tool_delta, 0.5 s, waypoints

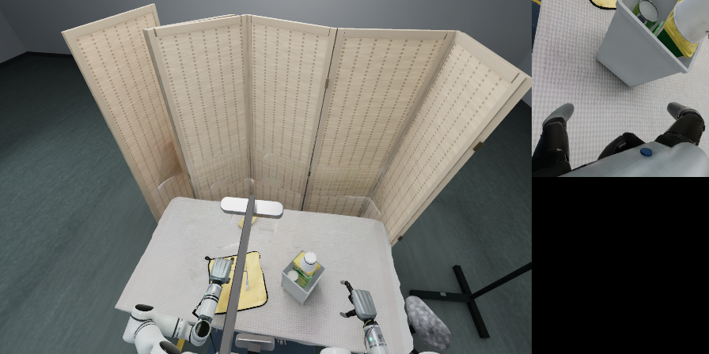R 335 1093 338, -46 79 41, 12 -41 91, 105, tips 15 61 147, 12 161 152, -3 82 90, -22 83 86, -36 84 75. L -157 1128 466, 26 92 30, 17 -34 92, 58, tips -4 83 134, 11 132 148, 17 78 86, 32 81 77, 49 80 70. Camera 1279, 1 72 69, 100 -1 0

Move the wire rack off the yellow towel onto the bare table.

R500500500500500500499 L496502517500499501450t498512486i500481496
